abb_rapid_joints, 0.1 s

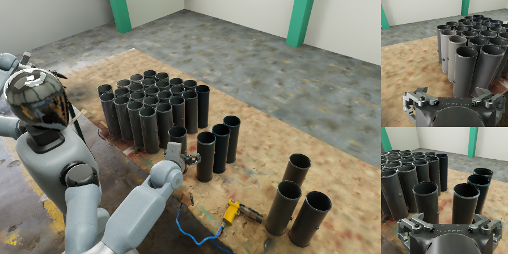R joints -154 30 142 128 90 -39 -27, 390 -319 298, 74 45 -50, 52 -85 -1, 103. L joints 145 -33 -139 -90 -51 33 80, 305 568 302, 72 -40 -56, -49 -87 -1, 103. Camera -146 -866 1080, 55 53 -64, 69 -72 0
T_ROB_R: MoveAbsJ [-154.2,29.5,142.2,127.8,89.9,-39.1,-26.8], vmax, fine, tool0;
T_ROB_R: g_MoveTo 103.2;
T_ROB_L: MoveAbsJ [145.1,-32.6,-138.9,-90.1,-51.3,33.3,79.8], vmax, fine, tool0;
T_ROB_L: g_MoveTo 103.2;

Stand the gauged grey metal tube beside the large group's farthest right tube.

T_ROB_R: MoveAbsJ [-156.7,26.0,144.5,131.0,95.0,-38.3,-19.3], vmax, fine, tool0;
